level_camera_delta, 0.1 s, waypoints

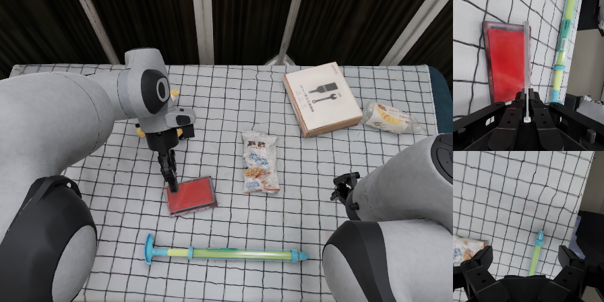R 230 600 100, -1 100 0, 17 0 -99, 85. L -129 759 217, 15 69 -71, 12 -73 -68, 3. Camera 823, 1 93 38, 100 -1 0

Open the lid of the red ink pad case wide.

R501500500500501500499 L496467462542502510497
